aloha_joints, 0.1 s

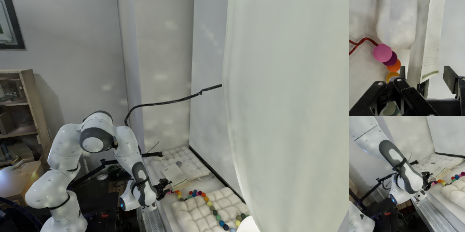R joints -14 28 17 -145 150 118 -95, 548 148 82, 81 50 -29, 24 16 96, 56. Camera 392 -695 896, 21 92 -34, 98 -22 0
[-0.249, 0.489, 0.294, -2.525, 2.621, 2.063, -1.656, 0.64]

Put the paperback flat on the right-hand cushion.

[-0.220, 0.547, 0.293, -2.442, 2.636, 2.110, -1.648, 0.64]
